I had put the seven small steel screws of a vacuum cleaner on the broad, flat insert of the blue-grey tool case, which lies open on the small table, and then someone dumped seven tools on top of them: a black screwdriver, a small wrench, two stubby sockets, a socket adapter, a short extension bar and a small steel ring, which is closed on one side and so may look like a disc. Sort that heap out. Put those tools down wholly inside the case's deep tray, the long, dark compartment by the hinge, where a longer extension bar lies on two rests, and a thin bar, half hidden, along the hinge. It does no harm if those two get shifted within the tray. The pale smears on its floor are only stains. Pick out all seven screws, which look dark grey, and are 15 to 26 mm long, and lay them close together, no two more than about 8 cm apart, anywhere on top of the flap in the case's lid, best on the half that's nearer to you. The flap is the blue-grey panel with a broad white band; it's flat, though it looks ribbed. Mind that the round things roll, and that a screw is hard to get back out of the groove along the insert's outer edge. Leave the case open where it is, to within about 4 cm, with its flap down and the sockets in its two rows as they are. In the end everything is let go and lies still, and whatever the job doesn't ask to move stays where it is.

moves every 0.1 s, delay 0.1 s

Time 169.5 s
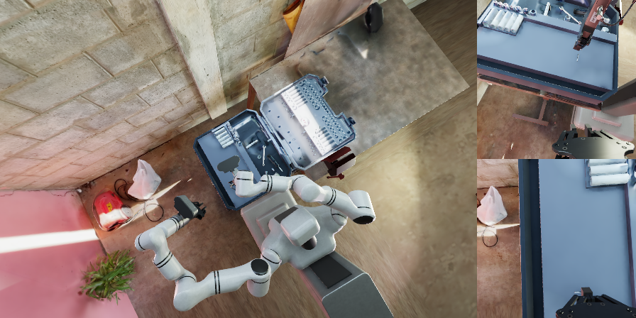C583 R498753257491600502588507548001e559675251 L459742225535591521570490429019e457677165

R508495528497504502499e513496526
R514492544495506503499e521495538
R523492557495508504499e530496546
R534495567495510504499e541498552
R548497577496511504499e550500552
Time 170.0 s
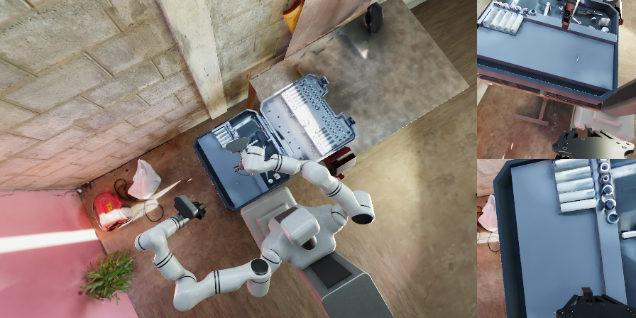C583 R505750276486599496591514540001e568674266 L459742225535591521570490429019e457677165

R563501581497513503499e560501550
R578505580498514502499e568503543
R592509575499515500499e575504534
R604512566500515498499e577503523
R612513554501514496499e577500513
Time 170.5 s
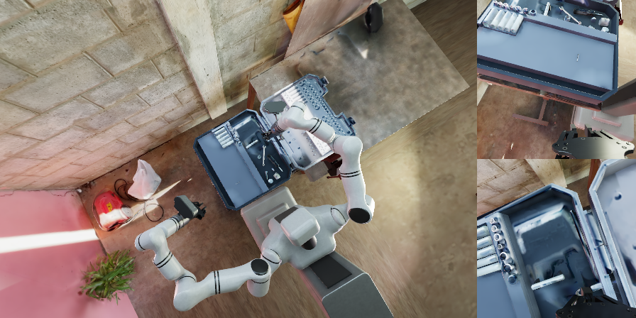C583 R542753314482598495597519518001e600675287 L459742225535591521570490429019e457677165

R616511540501514494499e574498502
R614509526501513493499e567495494
R606507514501511492499e558493488
R594504504501509492499e547492485
R576501498500507493499e536491485
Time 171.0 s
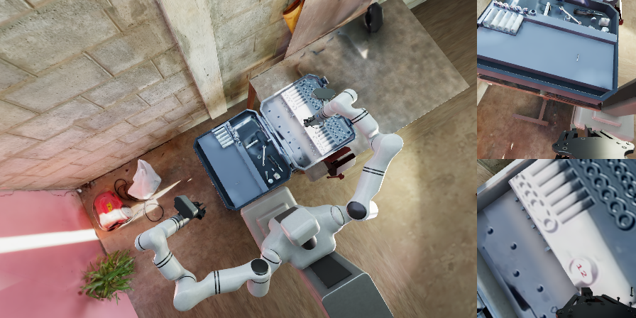C583 R597758330493600500600507498001e633674288 L459742225535591521570490429019e457677165

R557499497500505494499e524492488
R533499497500503496499e513495492
R513500498e505498497
R503500499
hold
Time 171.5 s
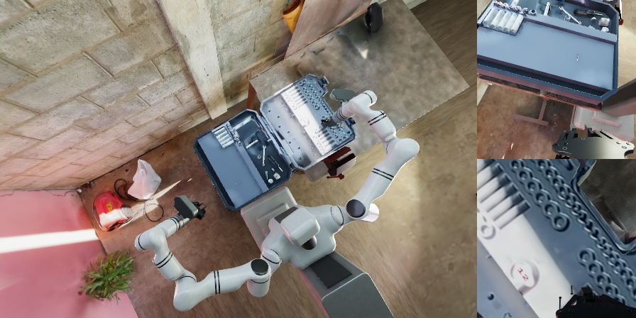C583 R617758329500600500600500492001e643671283 L459742225535591521570490429019e457677165

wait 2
R500508500
R500515500
R501513499
R500508499
R500502500500500500514
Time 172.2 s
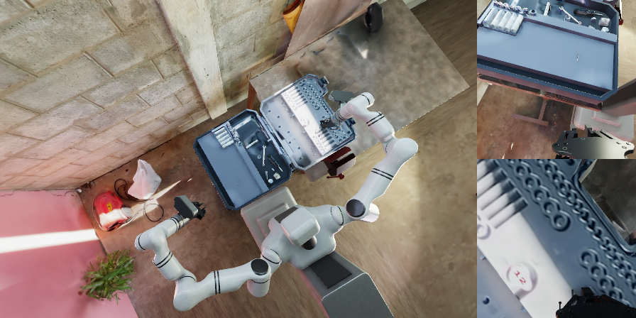C583 R617761329500600500600500492001e644672283 L459742225535591521570490429019e457677165

R500500499500500500512
R500495500500500500508
R501491499
R500484500
R499480501
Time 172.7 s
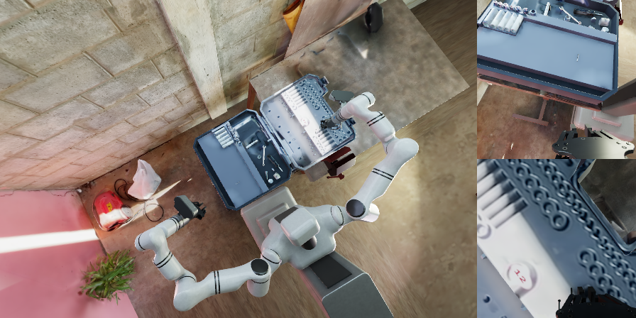C583 R618759329500600500600500492012e644672283 L459742225535591521570490429019e457677165

R499487501
R498496501
hold
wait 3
R494500500500498500500e497501502
R479500501500493502500e490503506
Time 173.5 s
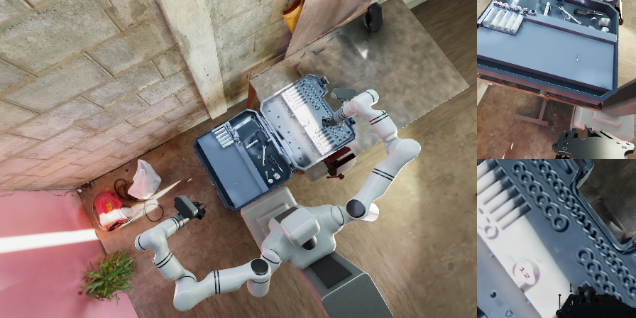C583 R617755329500600500600500492012e642670283 L459742225535591521570490429019e457677165

R457501502499485505500e481506510
R435500501499478507500e469508514
R416499495500472507500e459508515
R402496487501466508500e449508514
R394494477501461508500e439506510
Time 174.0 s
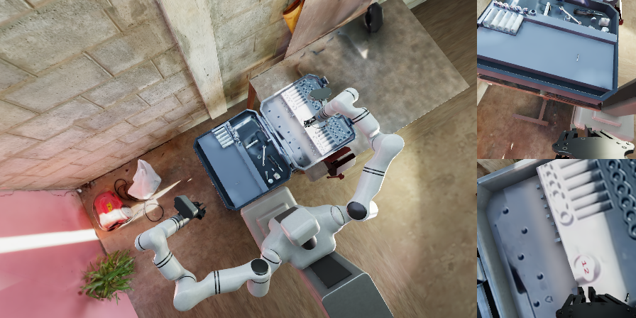C583 R588755328491600498595510529012e628673288 L459742225535591521570490429019e457677165

R390491464501458506500e430503503
R390490450502456505500e425501494
R395491438504454504500e425499483
R406492428505454502500e426497473
R420495422506455500500e430497463
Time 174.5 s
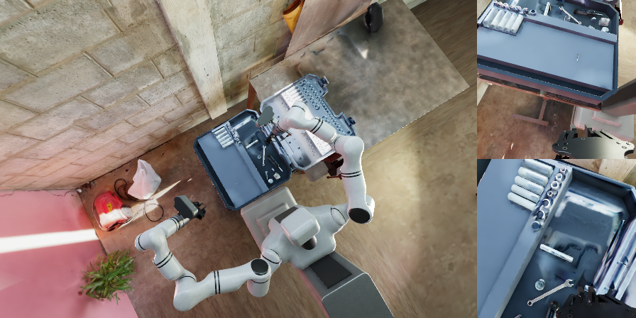C583 R534750305484599493544514589012e594674285 L459742225535591521570490429019e457677165

R435499420507457498500e437498456
R449503422507459497500e445499452
R462506429507464497500e455501451
R474508438507470496500e466503455
R484508451506475496500e474504461
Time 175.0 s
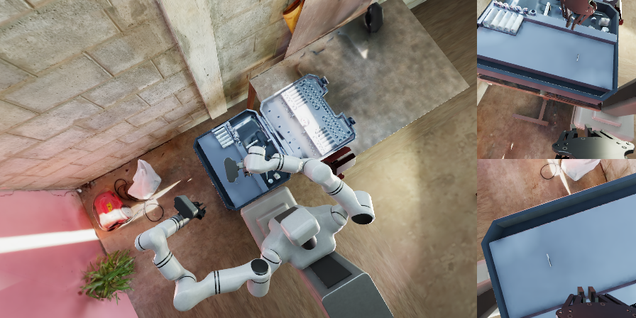C583 R506750268492600496473502596012e566673264 L459742225535591521570490429019e457677165

R491508464505482497500e483503471
R495505479503490498500e491502483
R498502492501496499500e496501493
hold
hold
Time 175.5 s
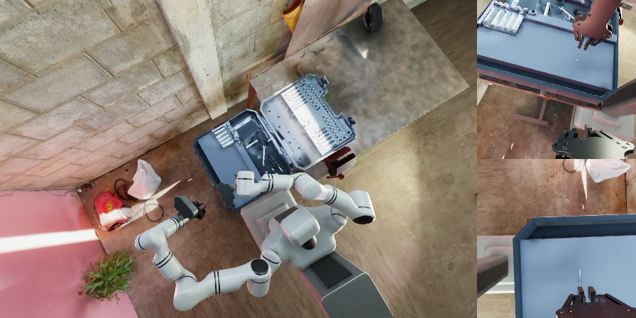C583 R503753255496600501452498588012e559674252 L459742225535591521570490429019e457677165

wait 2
R494508496501499502500
R488517492501498503500
R492520495
R499521499
R501514501
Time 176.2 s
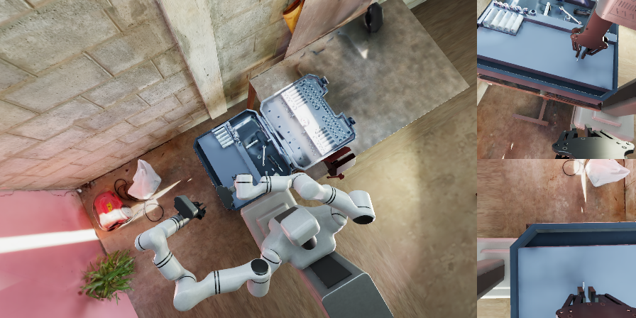C583 R500759252494600501451496587012e559677252 L459742225535591521570490429019e457677165

R501508501
R500505501
R500505501
R500504501500500500488
R500504501500500500488
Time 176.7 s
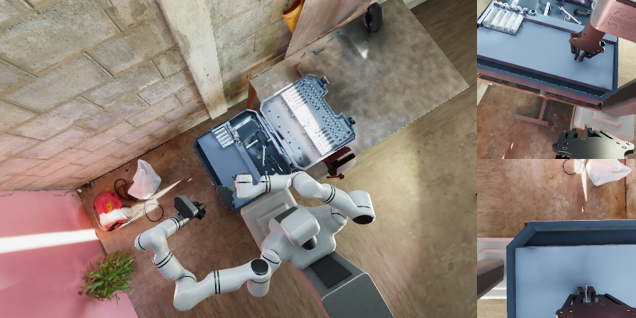C583 R500762252494600501451496587008e559678253 L459742225535591521570490429019e457677165

R500503501
R500502501
R500498501
R500494501
R501479500
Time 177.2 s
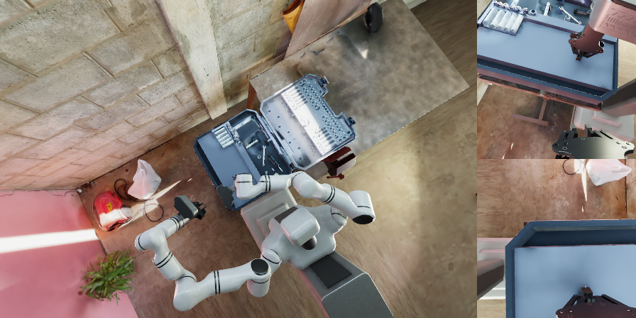C583 R500762253494600501451496587001e559678253 L459742225535591521570490429019e457677165

R501465500
R499475501
R498491500
hold
hold
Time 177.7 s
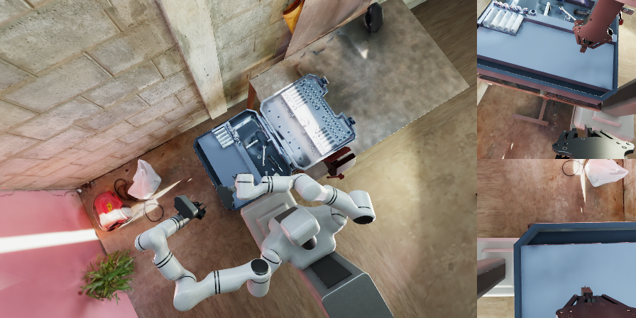C583 R500753253494600501451496587001e559674251 L459742225535591521570490429019e457677165

hold
hold
R501500503499502500499e501500502
R502498511498506501499e505499510
R505494525496513502499e511497522
R509492538495519503499e519496533
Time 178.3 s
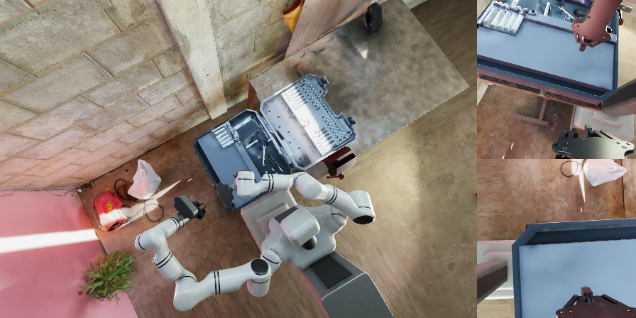C583 R501752255493600499456498590001e561674254 L459742225535591521570490429019e457677165

R516492549493524504499e528496542
R524492560493529504499e537497549
R535494569492534504499e547499550
R548498575492537503499e557500549
R563502578493539502499e565502544
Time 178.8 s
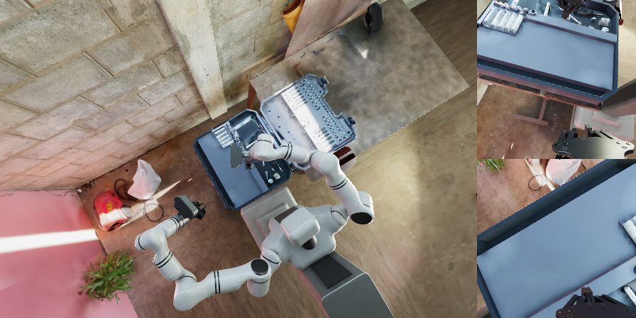C583 R513749282485598491505510599001e577673274 L459742225535591521570490429019e457677165

R576506575494541500499e573503537
R589509569495542499499e577502527
R599511561496543497499e579500516
R607512549496542495499e576498505
R609511536497540494499e572496495
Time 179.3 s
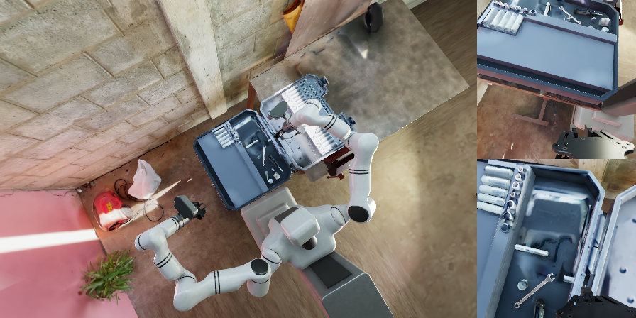C583 R555754316481598494572518567001e613674289 L459742225535591521570490429019e457677165

R608510523498538492499e565493487
R603507512499534491499e557489481
R593504503499530492499e547487478
R581502496499526492499e538487478
R566500493500521492499e528488480
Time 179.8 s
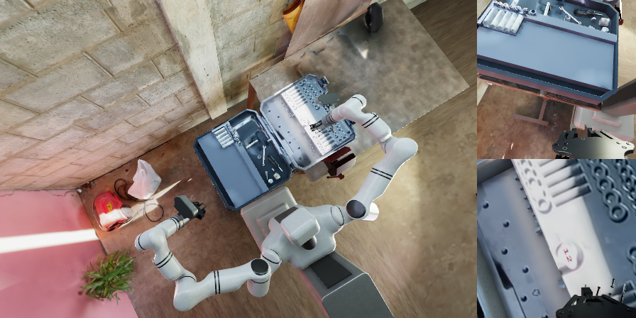C583 R605758324493600499599507511001e642670283 L459742225535591521570490429019e457677165

R548499493500515494499e520490484
R529499496501509497499e511494490
R512499498501504499499e505497495
R503499500
hold
